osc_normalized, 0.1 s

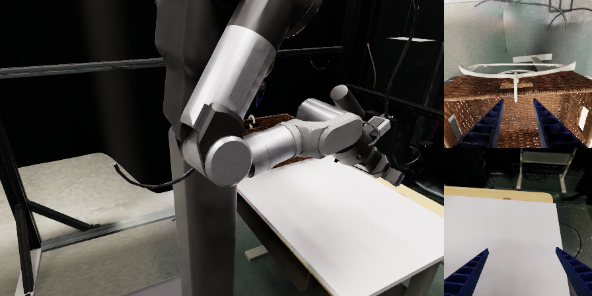R 338 -230 201, 79 10 -60, 14 -99 2, 103. L 371 480 180, 1 6 -100, 100 -5 1, 46. Camera -300 -676 594, 37 82 -43, 91 -41 0

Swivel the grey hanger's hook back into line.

[0.000, 0.000, 0.000, 0.000, 0.000, 0.000, -1.00, -0.001, -0.013, -0.052, 0.012, -0.003, -0.014, 0.13]
